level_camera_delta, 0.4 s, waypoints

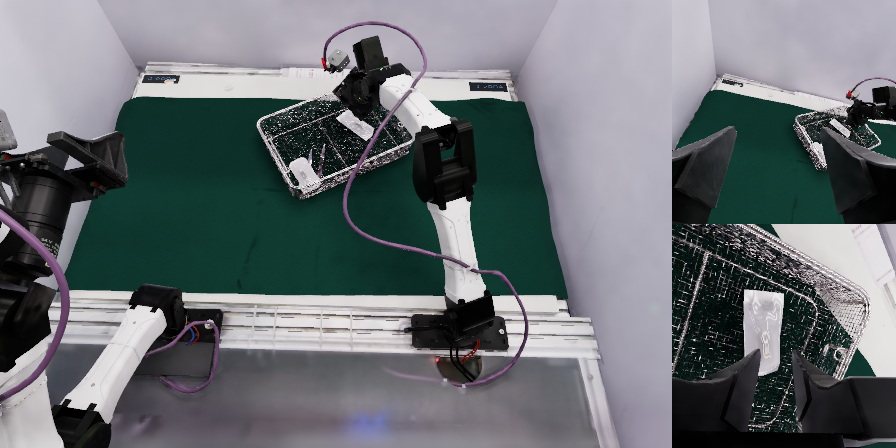R 62 792 748, -29 78 56, 63 -28 72, 32. L -347 440 349, -3 -4 100, 97 -25 2, 86. Camera 869, 0 89 45, 100 0 0

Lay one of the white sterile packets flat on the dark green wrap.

R497519494479505516533 L500500500
